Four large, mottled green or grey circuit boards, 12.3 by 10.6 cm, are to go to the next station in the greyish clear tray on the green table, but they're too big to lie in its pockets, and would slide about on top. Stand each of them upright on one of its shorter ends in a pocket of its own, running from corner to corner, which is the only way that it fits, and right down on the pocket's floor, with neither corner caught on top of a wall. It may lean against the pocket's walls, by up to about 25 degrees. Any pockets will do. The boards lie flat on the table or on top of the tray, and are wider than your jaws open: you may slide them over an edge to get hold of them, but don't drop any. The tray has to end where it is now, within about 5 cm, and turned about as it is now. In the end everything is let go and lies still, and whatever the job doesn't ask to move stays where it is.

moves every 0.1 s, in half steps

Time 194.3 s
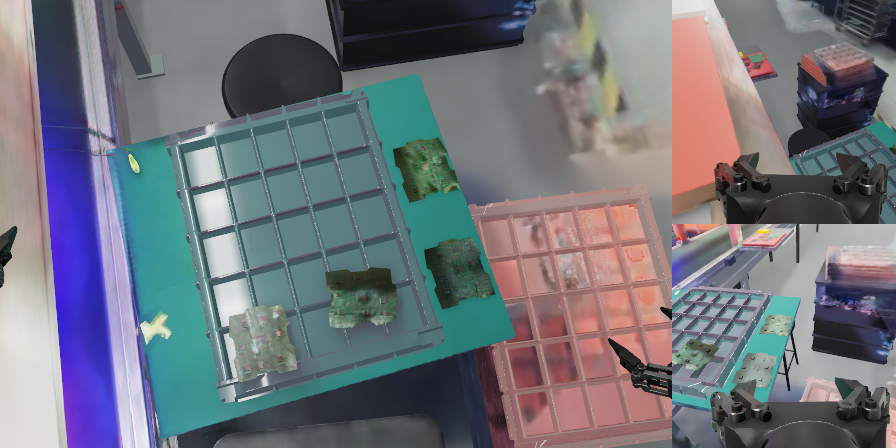C570 R603746303459559570587502550090e617712161 L412673313513559580598502482090e429619173

R500500500500500500460
R499502502500500500460
R499502502500500500460e503470497
R500500500500500500460e503470497
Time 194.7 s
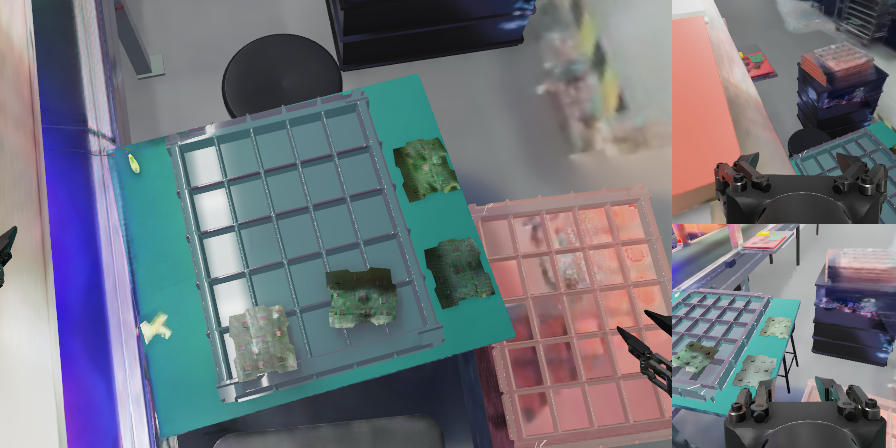C570 R603746304458558570587502550041e617710160 L412673313513559580598502482090e429619173

R501504496498500499460
R500500500500500500466
R500500500500500500482
hold
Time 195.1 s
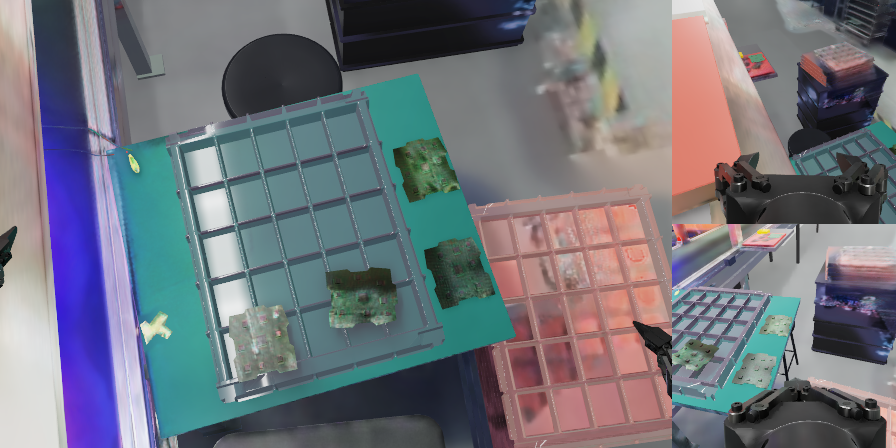C570 R603746303459559570587502550000e617709160 L412673313513559580598502482090e429619173

hold
hold
hold
R501500504e503498503
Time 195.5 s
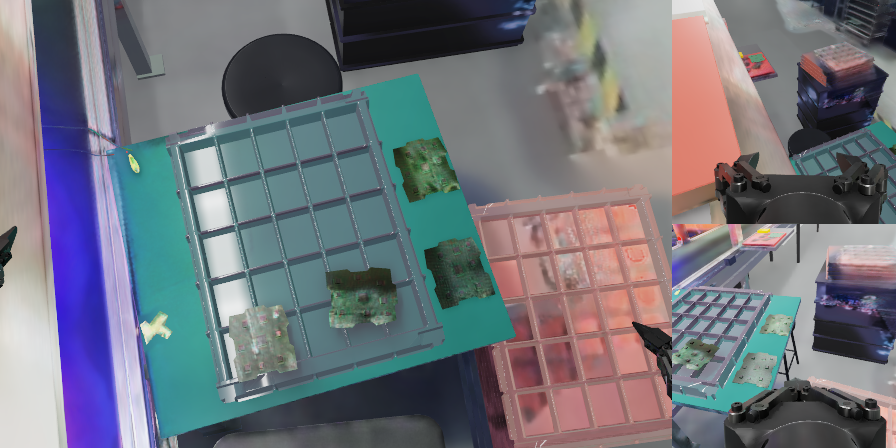C570 R603746303459559569587502550000e618708161 L412673313513559580598502482090e429619173

R501504511499494496500e515496513
R499510521501488490500e530490529
R497516535501482485500e544486546
R494524544499476483500e556482565
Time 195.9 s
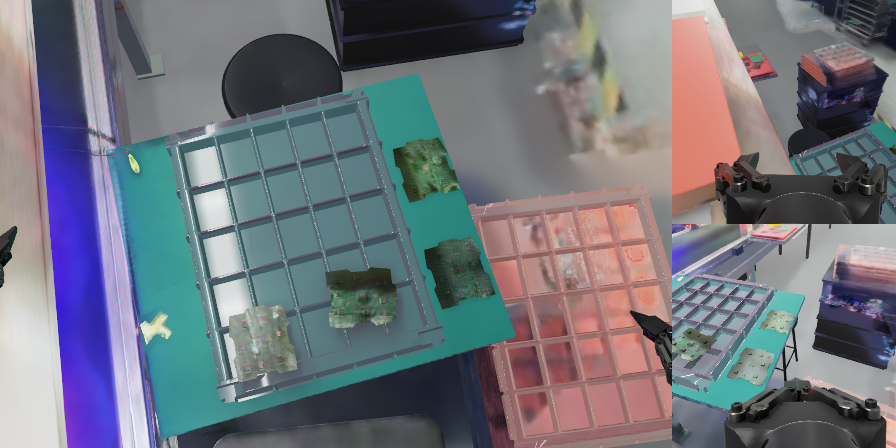C570 R603748309457561566582495557000e624706167 L412673313513559580598502482090e429619173

R486528554501468479500e564480582
R480536561499464477500e567476598
R472542566498460474500e567474615
R464550572499454470500e562474630
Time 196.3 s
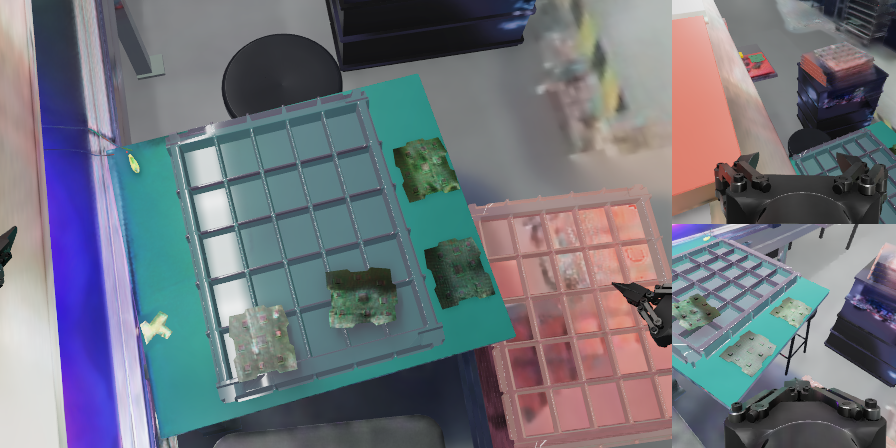C570 R600755321454569555562481576000e636702187 L412673313513559580598502482090e429619173

R452556575499450470500e555476645
R442562574497448470500e543478657
R434568573498444468500e530480666
R426572570498440468500e514482673
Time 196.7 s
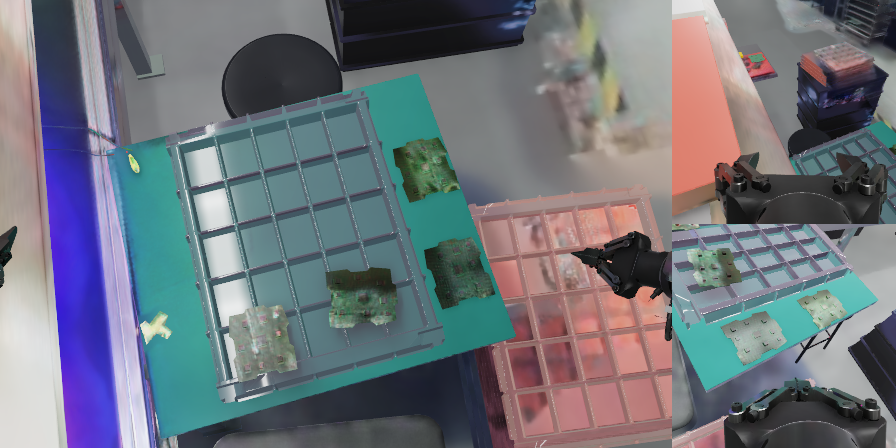C570 R590768335453580538523470593000e644698217 L412673313513559580598502482090e429619173

R420576564496440467500e497486674
R415578558496440467500e482492671
R410578550497440470500e464498665
R413572547497442470500e453500655
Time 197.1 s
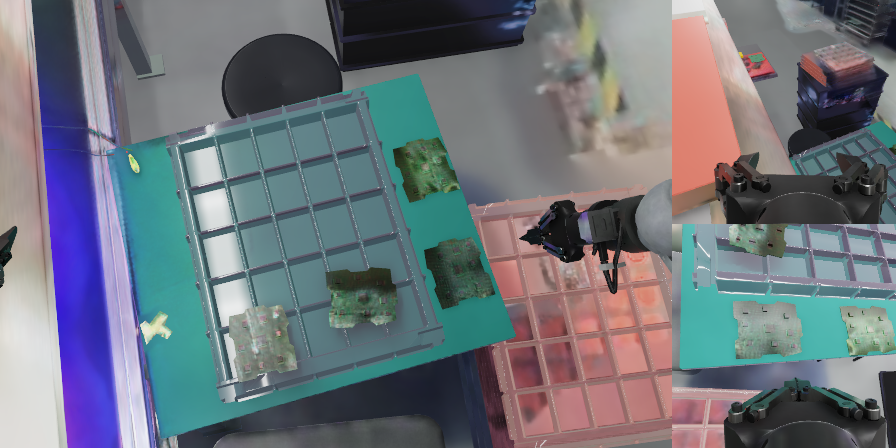C570 R577782344460590520482471594000e641696246 L412673313513559580598502482090e429619173

R414566543499444470500e442504643
R417564534499448472500e435506628
R422560525497452476500e431508612
R430552521499458479500e433510596
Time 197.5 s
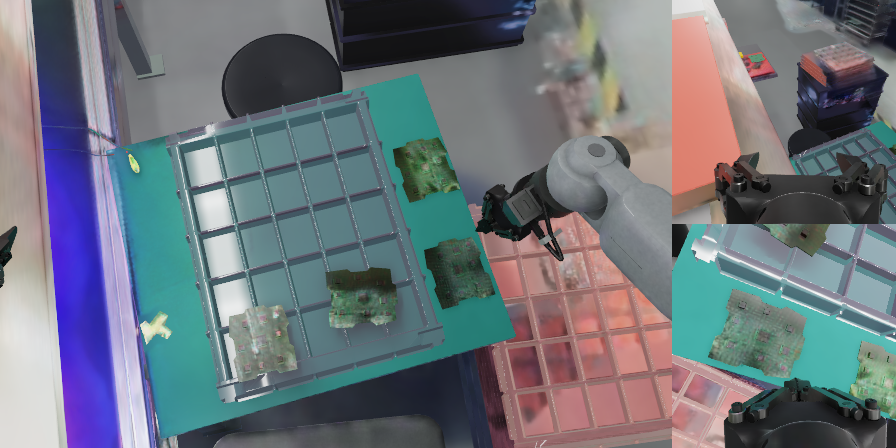C570 R561795352475597507441479578000e628697273 L412673313513559580598502482090e429619173

R441544519500464481500e438510579
R451534513499470485500e446508560
R465526510500478487500e458506543
R480516504501488492500e475504525
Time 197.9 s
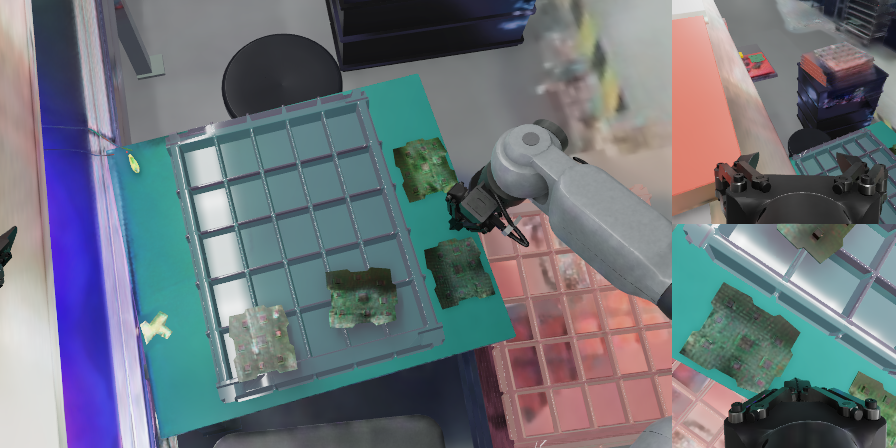C570 R552801355484599503425485565000e619699284 L412673313513559580598502482090e429619173

R492508499e490502511
R502504501
R504504499
R504502499
R504502499
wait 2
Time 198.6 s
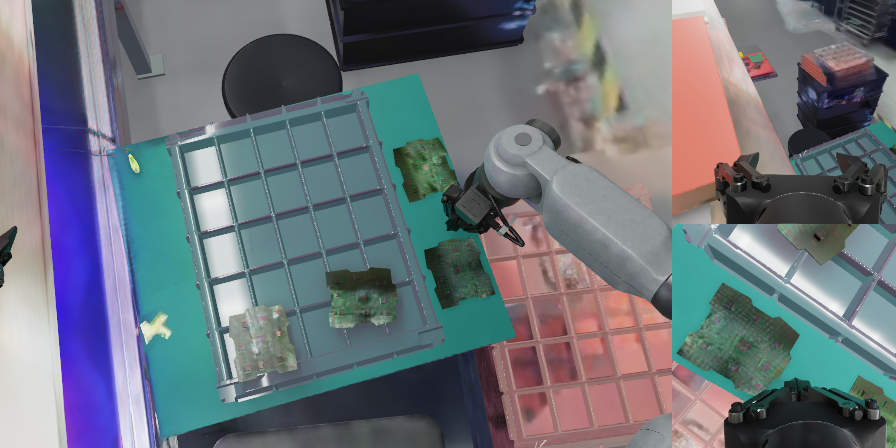C570 R552802355485599503424486564000e618699285 L412673313513559580598502482090e429619173

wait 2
R500504500
R500508500
R501510498
R500510500
R500510500
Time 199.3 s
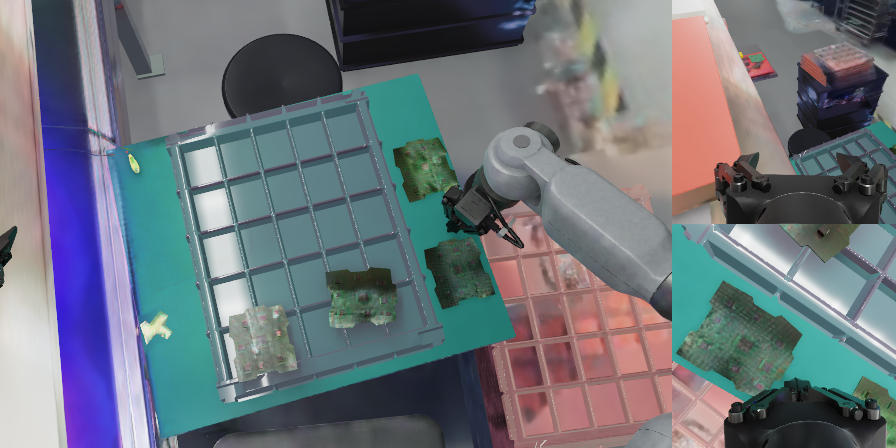C570 R552804355485599503424487564000e618700285 L412673313513559580598502482090e429619173

R498510499
R498508499
R498508499
R500508500
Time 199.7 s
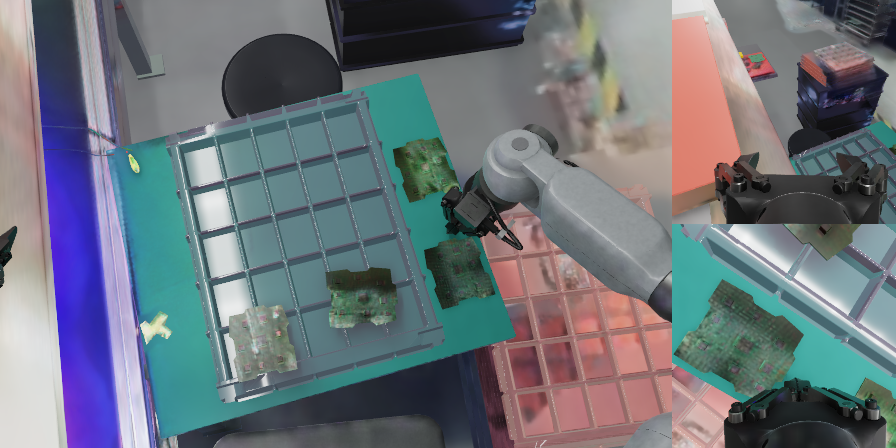C570 R552805355485599503424487564000e617700285 L412673313513559580598502482090e429619173

R500508500
R500508500
R497508501
R498510499
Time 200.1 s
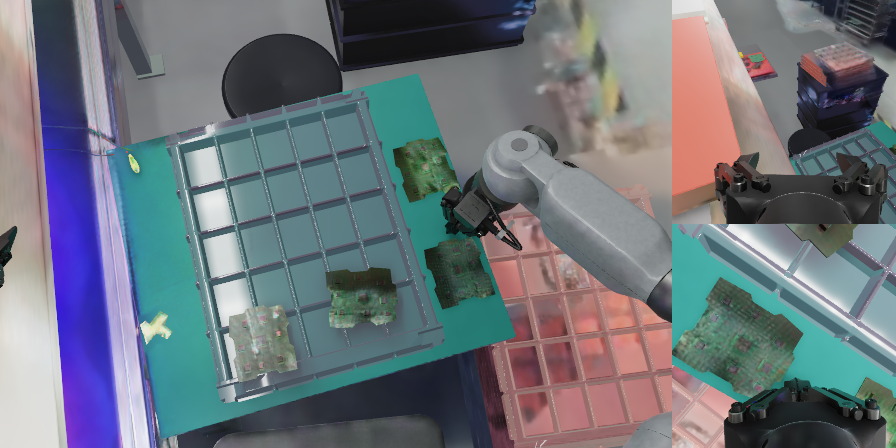C570 R552806355485599503425486564000e617700285 L412673313513559580598502482090e429619173

R500500500
R500500500
hold
hold
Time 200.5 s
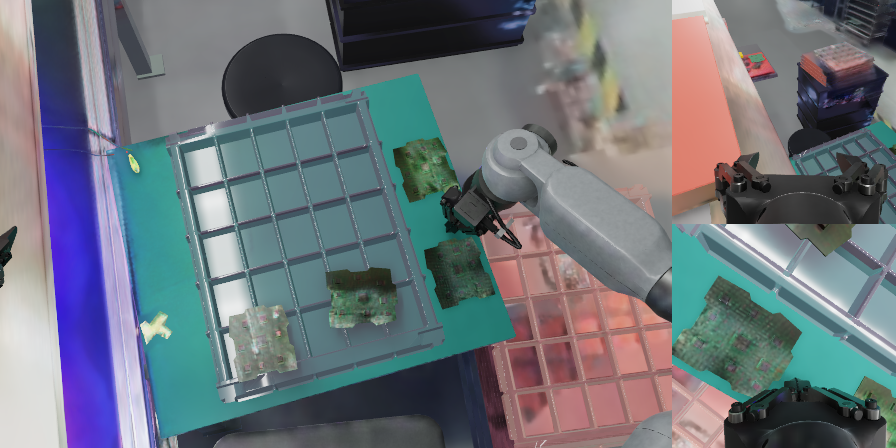C570 R552806356485599503424486564000e617700285 L412673313513559580598502482090e429619173

R499502496
R501504492
R504504482
R506504475
R509504472
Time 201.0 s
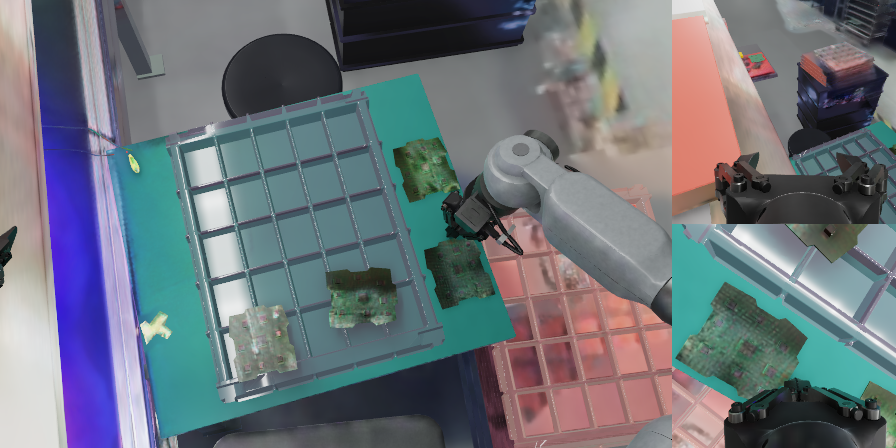C570 R552806353484599503425486564000e619700284 L412673313513559580598502482090e429619173

R511504468
R511504466
R511504466
R511504466
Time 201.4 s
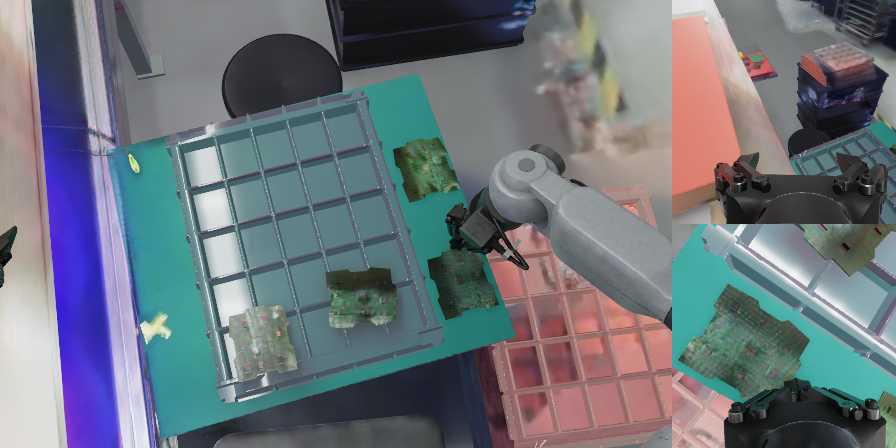C570 R554806347484599503425486564000e622700280 L412673313513559580598502482090e429619173

R511504466
R513504468
R513504468
R511504468
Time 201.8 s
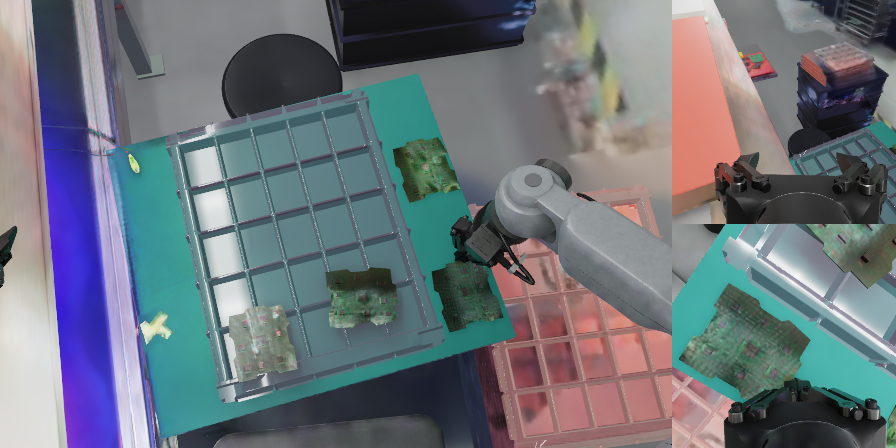C570 R555806342484599503425486564000e626700276 L412673313513559580598502482090e429619173

R511504466
R511504466
R511504466
R512504464
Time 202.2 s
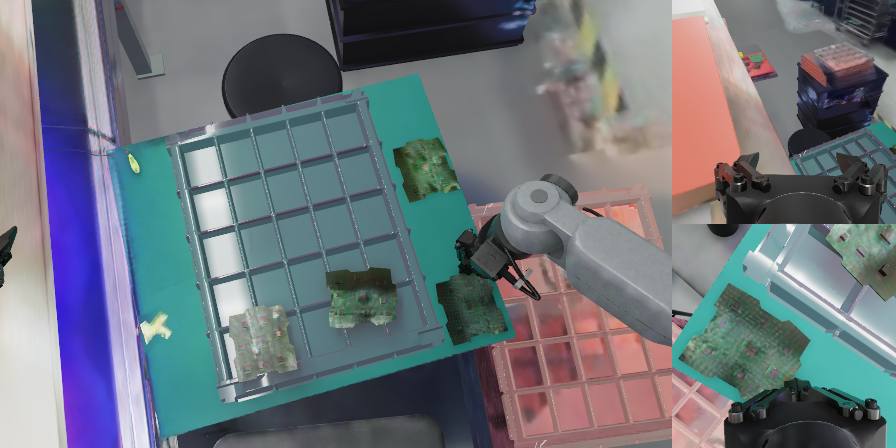C570 R557806336484599503424486564000e629699272 L412673313513559580598502482090e429619173

R512504464
R508504475
R508504475
R510504470
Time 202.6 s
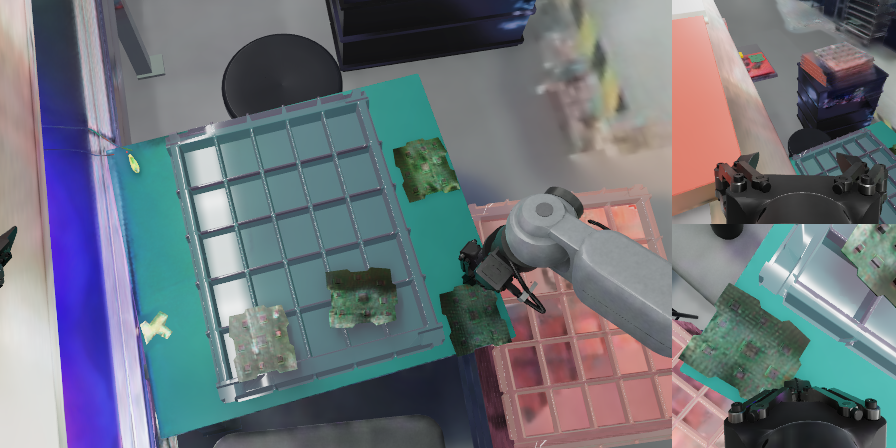C570 R558806331484599503424486564000e631699269 L412673313513559580598502482090e429619173

R511504466
R511504466
R511504466
R506490481
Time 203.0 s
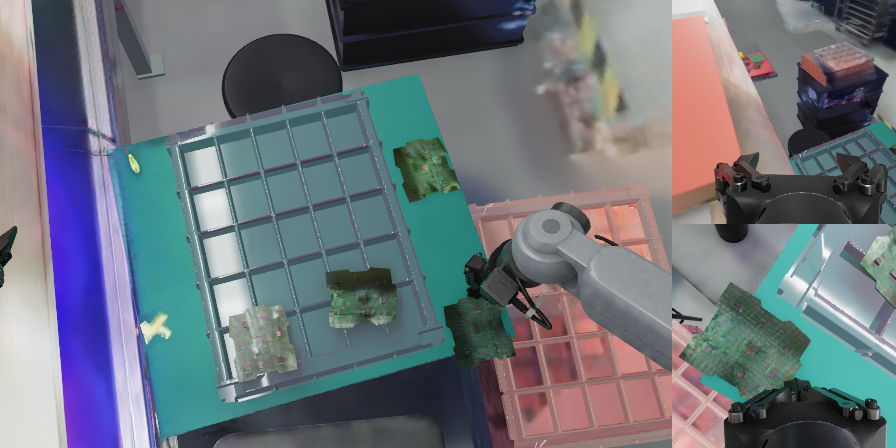C570 R560806326485599503424486564000e634699263 L412673313513559580598502482090e429619173

R504474495
R508454490513502513518
R513438479525502525518
R535436452527504528538
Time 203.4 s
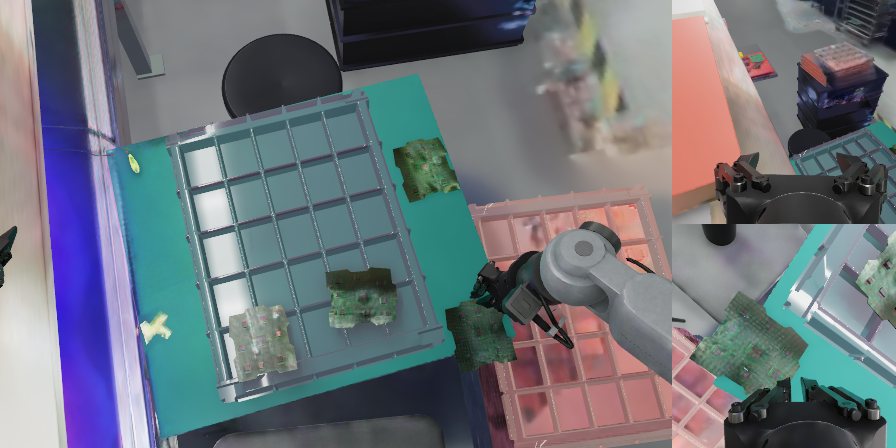C570 R561798322474596512426472561019e640697250 L412673313513559580598502482090e429619173

R543436445527504526528
R533460464516506516517
R518484489505506504500
R501492503
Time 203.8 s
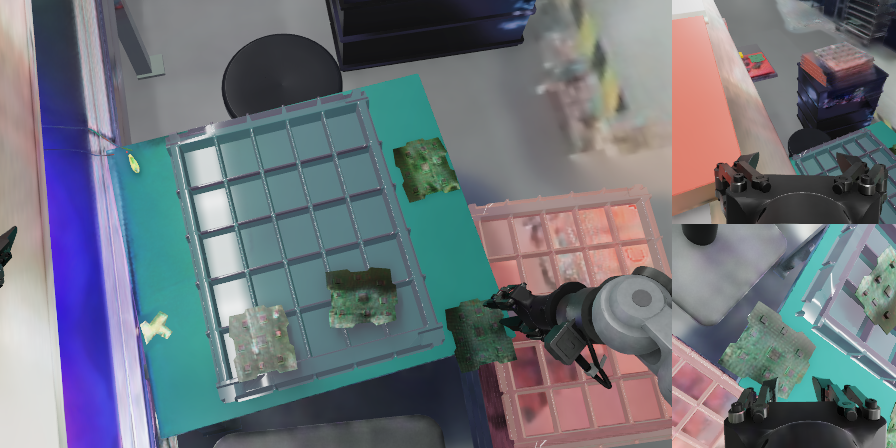C570 R566792316466592521431460560041e644696229 L412673313513559580598502482090e429619173

R497494503
R499496504
R499496504
R499496504
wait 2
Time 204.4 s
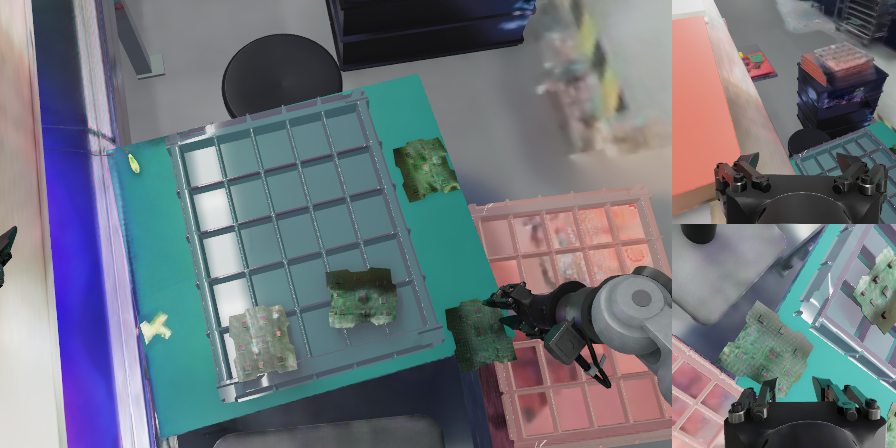C570 R566791316466592522430460560041e644696228 L412673313513559580598502482090e429619173

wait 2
R501500503501500503500e501500496
R504504508505502504500e501500490
R513510513507504504500e501500484
R518514516511504506500e501498477
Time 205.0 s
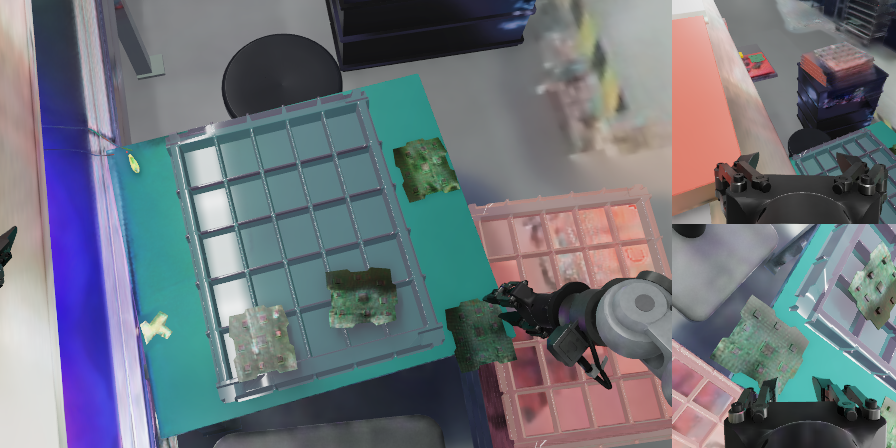C570 R567792319464589527432455558041e644696226 L412673313513559580598502482090e429619173

R525516519514504509500e501498471
R529522514515504511500e502498463
R535524509515506511500e499498458
R535522501517506512500e498498455
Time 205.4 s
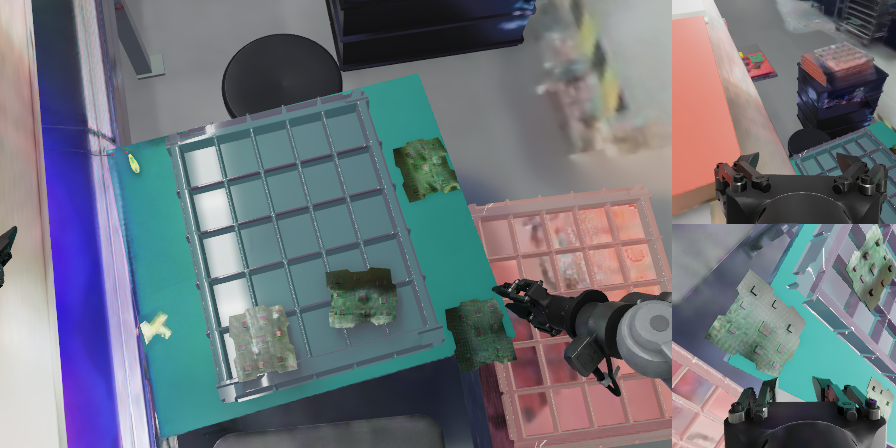C570 R570794323458583538437444553041e645696220 L412673313513559580598502482090e429619173

R535518495517504512500e497496451
R534520480516502514500e495496450
R530518472516500516500e494496449
R528520459513500517500e494496449
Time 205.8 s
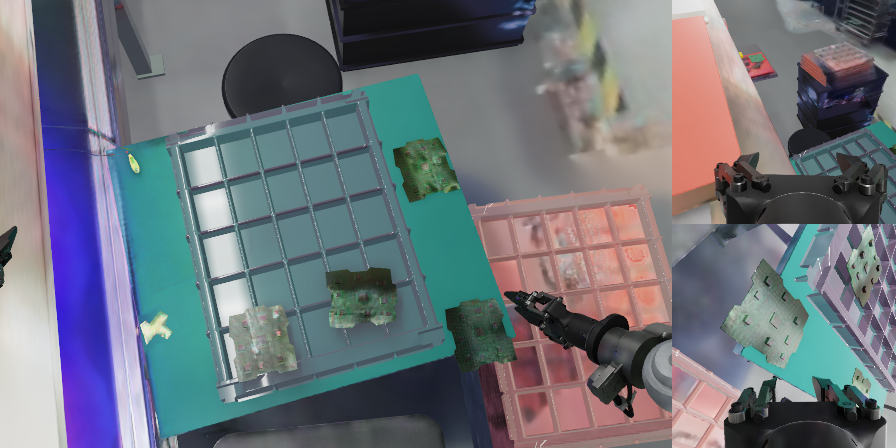C570 R575796321448569550445428542041e644695210 L412673313513559580598502482090e429619173

R525514451511500516500e492496449
R519510441509500518500e489496450
R514508437509498518500e490496453
R512508437507498517500e488496458
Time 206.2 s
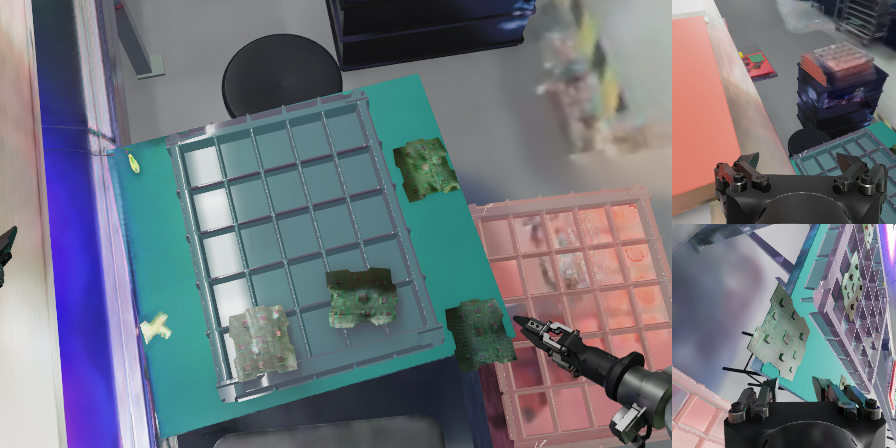C570 R577796311439557555454418533041e642694200 L412673313513559580598502482090e429619173

R508504437505500516500e489496463
R506502443504500514500e490496467
R504502449501498511500e492496474
R502502461501500509500e494498481
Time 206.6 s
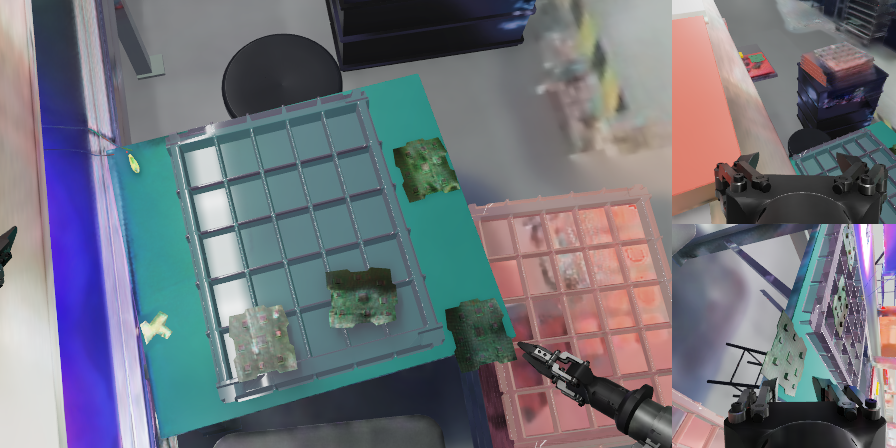C570 R577795301433548556461413529041e640694195 L412673313513559580598502482090e429619173

R502502475500500506500e496500488
R502506486e497500495
R503502497
hold
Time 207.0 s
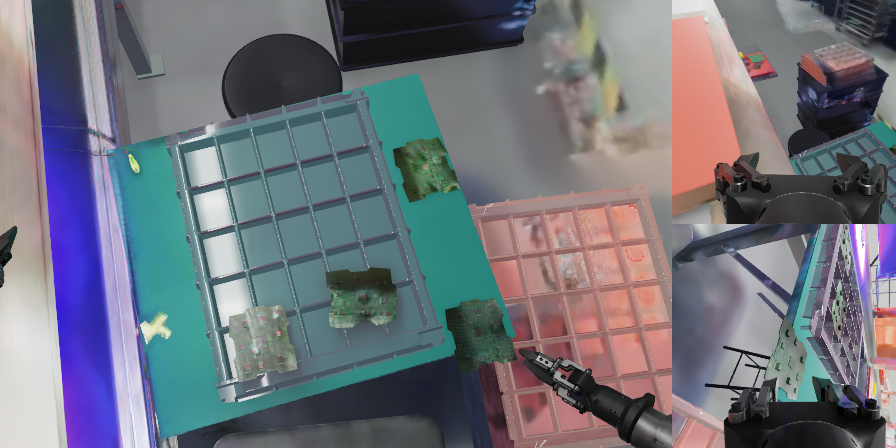C570 R577795299432547556463412530041e640694194 L412673313513559580598502482090e429619173

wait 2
R500514500
R497526501
R494530500
R491530501
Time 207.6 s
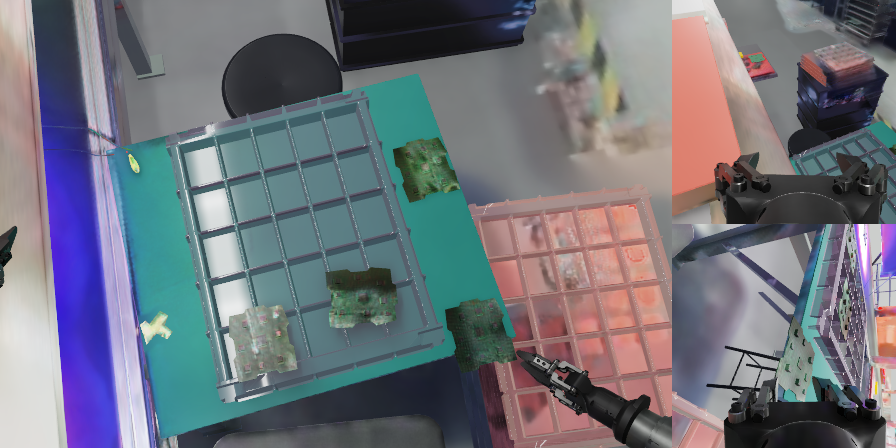C570 R577800299432547556463412530041e641695197 L412673313513559580598502482090e429619173

R493530502
R496520501
R489512507
R482510515
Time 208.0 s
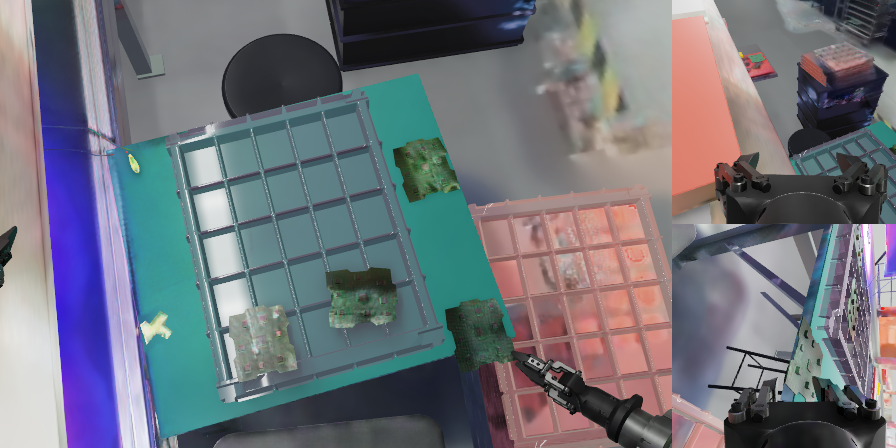C570 R576804300432547556463412530041e642696202 L412673313513559580598502482090e429619173

R475512517
R475512517
R473512517
R476512515
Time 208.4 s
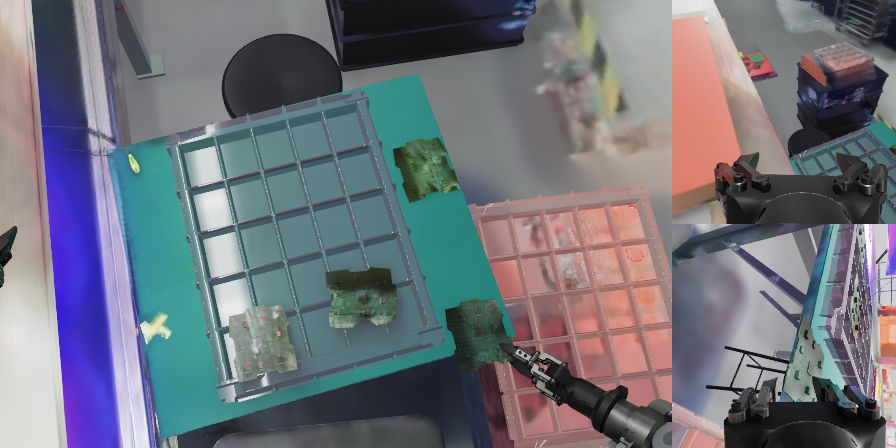C570 R571806303432547556463412530041e643697208 L412673313513559580598502482090e429619173

R488500504500500500469
R499488497500500500469
R501474498500500500476
R497466501500500500491
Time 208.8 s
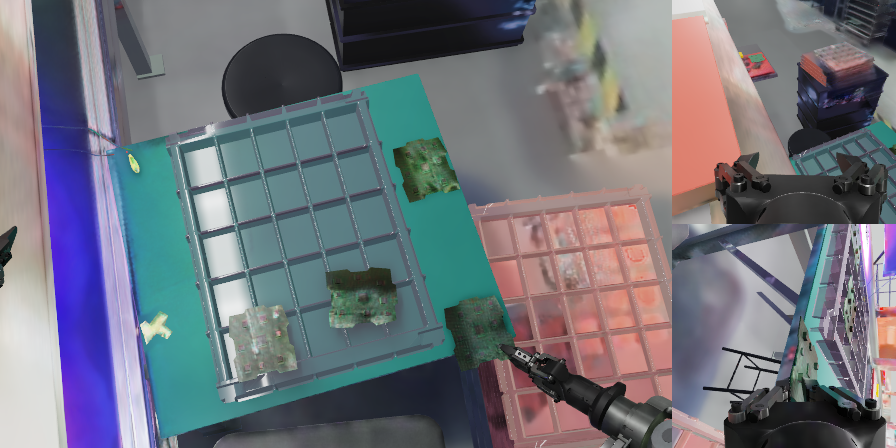C570 R570802304432547556464412529014e643697206 L412673313513559580598502482090e429619173

R495464503500500500491
R494464504498500499493
R491464508498502499489
R488464511500502500491
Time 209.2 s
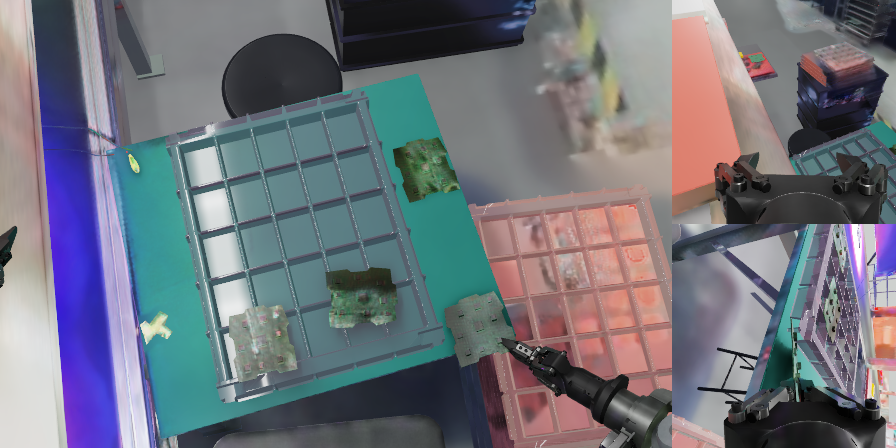C570 R568794306432547556464412530005e641696199 L412673313513559580598502482090e429619173

R494458504501500498494
R501448498
R473430525489512507500
R442424548477522511500e503488505
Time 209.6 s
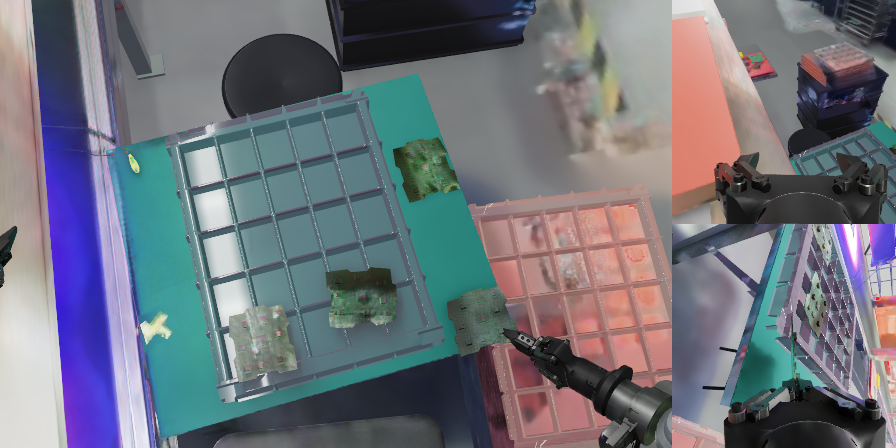C570 R566785309435550557468414539004e640695194 L412673313513559580598502482090e429619173

R417416553477520513497e510494528
R414420552475518513497
R443450527487508508497
R470472509
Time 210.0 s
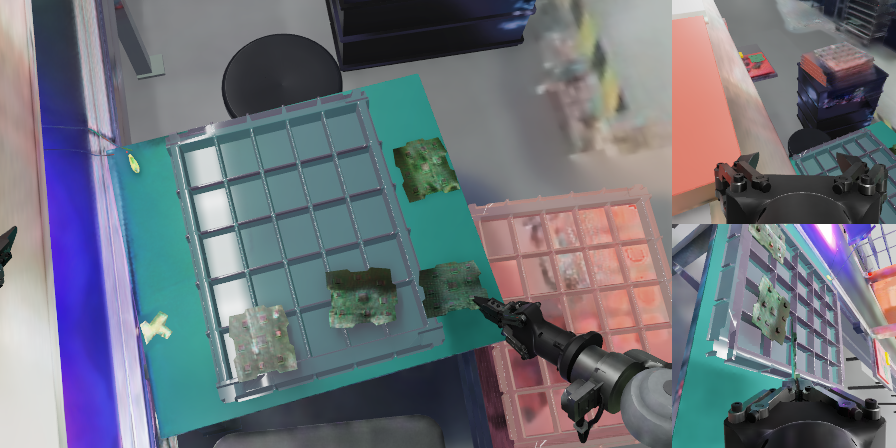C570 R554773317438554557478418553004e642695200 L412673313513559580598502482090e429619173

R496496501
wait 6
R497498501e501500503
R495496509499502502497e503502509
R492494518497504508497e504502520
R487492527496506511497e508504532
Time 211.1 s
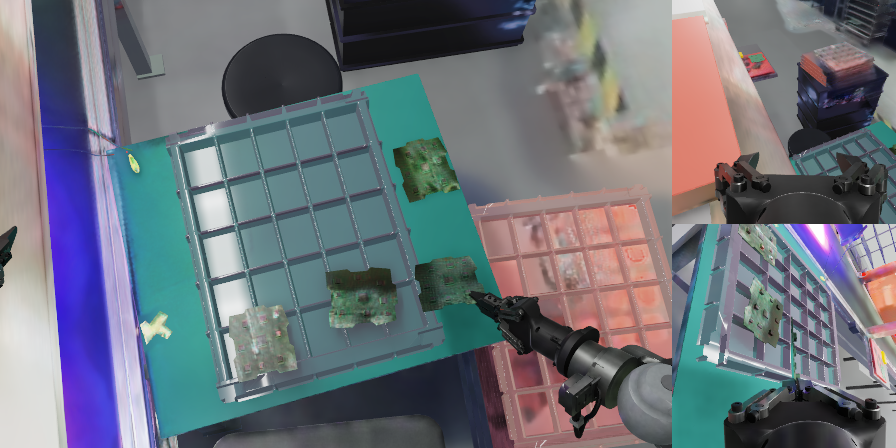C570 R552771319437552558482418554004e642695201 L412673313513559580598502482090e429619173

R486494537494508513497e509506543
R477492543493508515497e510506554
R475490551491508516497e508506564
R473490556488510517497e508504572
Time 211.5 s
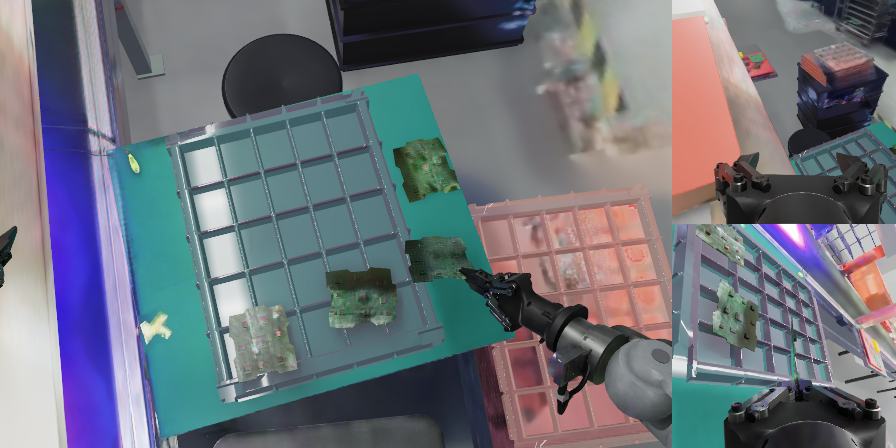C570 R548769328435548559495420560004e644696211 L412673313513559580598502482090e429619173

R470490564487510519497e505502580
R465490568487512521497e503502587
R464494572486514518497e497500594
R457498572482512517497e491496598
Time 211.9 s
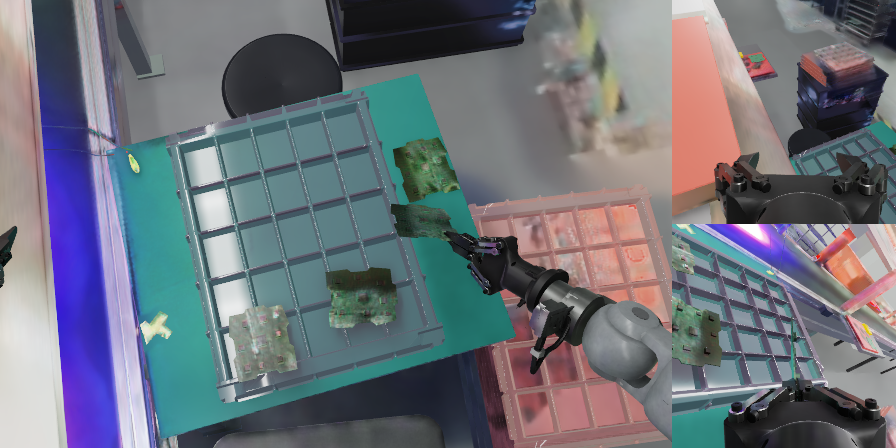C570 R543766342435545562514427567004e644696228 L412673313513559580598502482090e429619173

R453502573480512517497e485494603
R449506572478514516497e478490604
R447502571479514514497e471484606
R443500570477512511497e466480604
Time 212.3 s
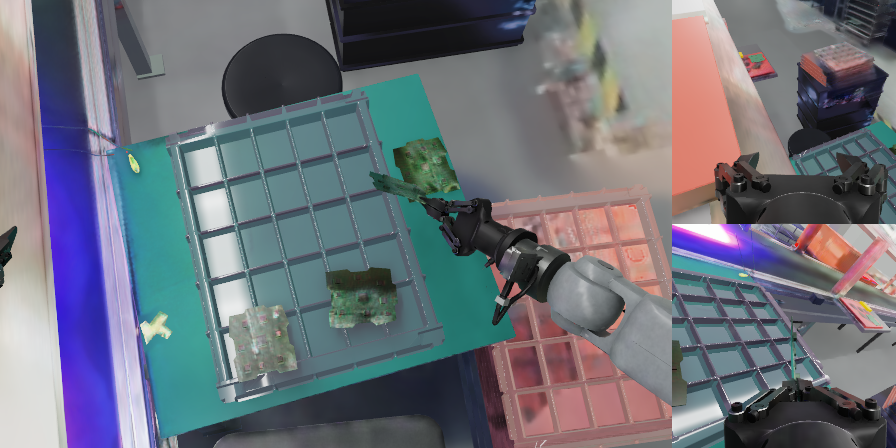C570 R532767358437547561533445577004e639694251 L412673313513559580598502482090e429619173

R441508563476512509497e457478604
R436508559476514509497e452474602
R432510551473514506497e445472598
R429510542473512504497e438468593
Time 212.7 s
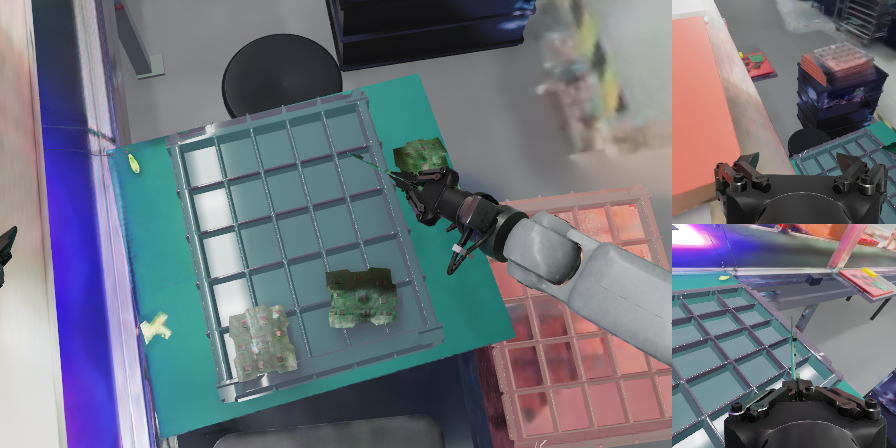C570 R521769370441556558546464581004e630689270 L412673313513559580598502482090e429619173

R427506537476510503497e434466586
R429510529477510501497e430464578
R430508521477510499497e428464571
R429508512478508497497e426464564
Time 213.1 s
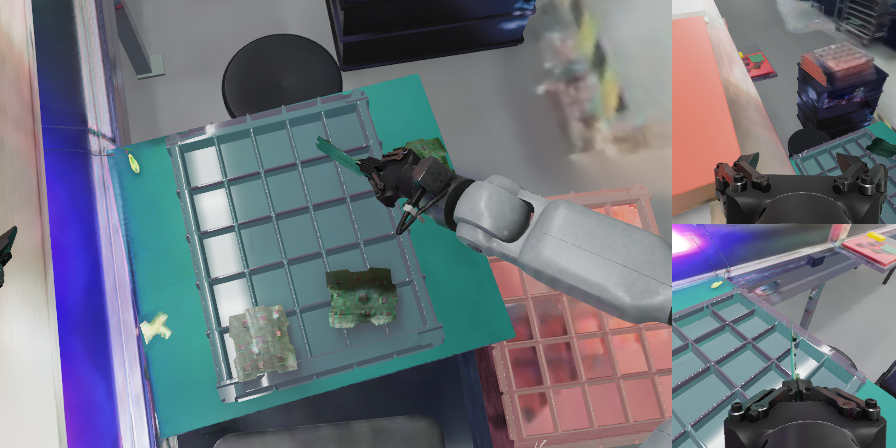C570 R507771375445565552554480582004e617683285 L412673313513559580598502482090e429619173

R430504507478506497497e426464558
R434504501480506496497e429466550
R439502499482506496497e431468543
R441502493482504496497e434470535
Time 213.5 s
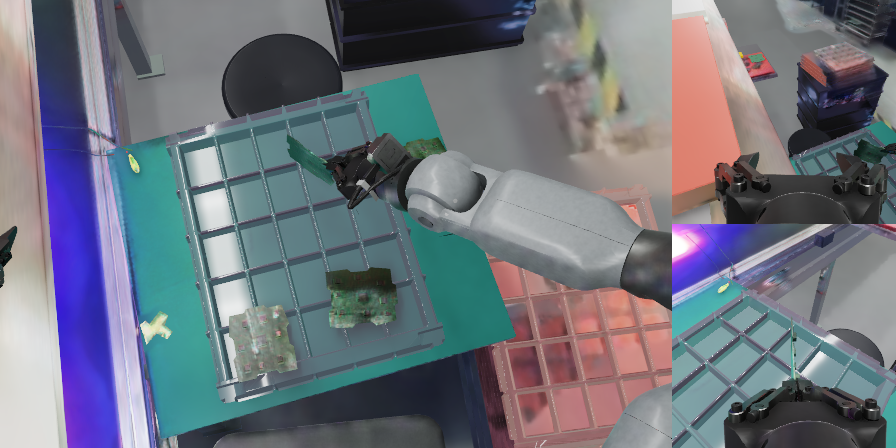C570 R495772374448574544558493581004e603676294 L412673313513559580598502482090e429619173

R450502492485504495497e440472529
R454500491489504496497e446476522
R461500489491504497497e455480517
R472500491491502497497e464484513
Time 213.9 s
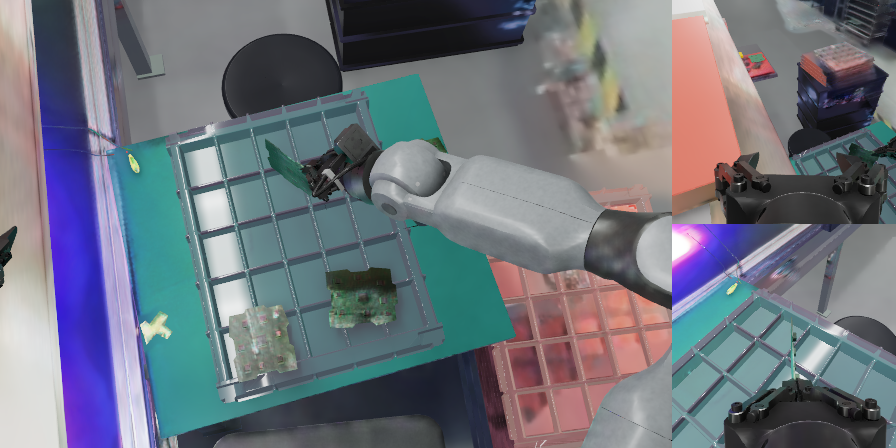C570 R486772372451579538561499579004e594672298 L412673313513559580598502482090e429619173

R478500495494500498497e474488508
R489498501e484494505
R498500499e493498502
hold
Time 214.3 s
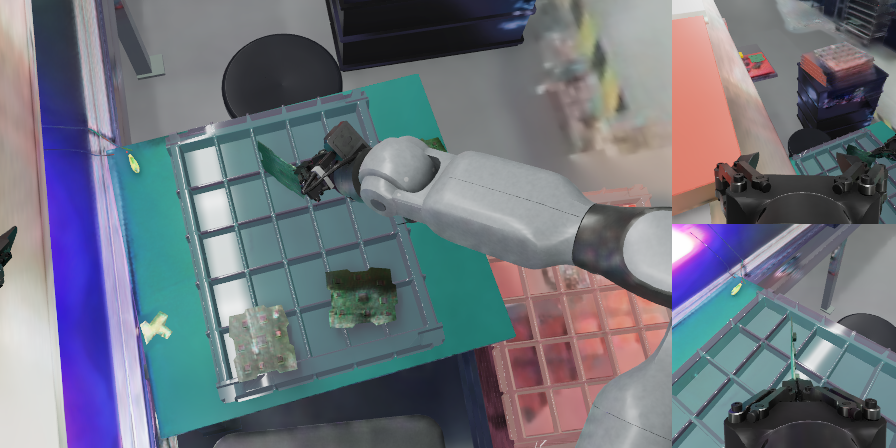C570 R484772371452579537561500579004e591670299 L412673313513559580598502482090e429619173

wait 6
R500504500498500499497
R499508502
R499512502
R498514499e482486503
R498514499e478482503
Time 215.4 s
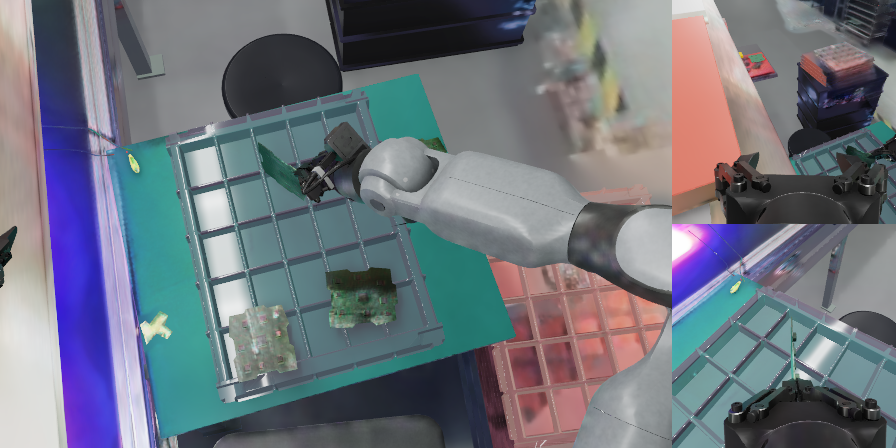C570 R484774372452580536561501579004e589670299 L412673313513559580598502482090e429619173

R502510501501500496497
R499508502
R499510502
R500508500
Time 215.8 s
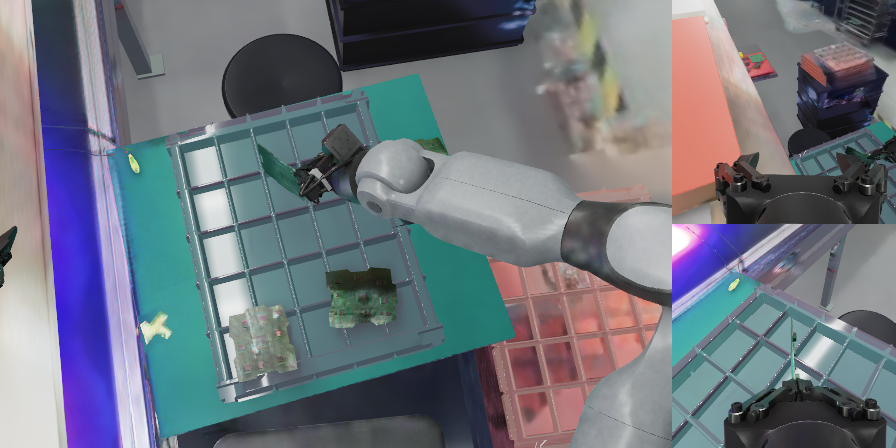C570 R484776372452580537561500579004e587668300 L412673313513559580598502482090e429619173

R502510501
R500510500e487492502
R500512500e484490503
R500512500
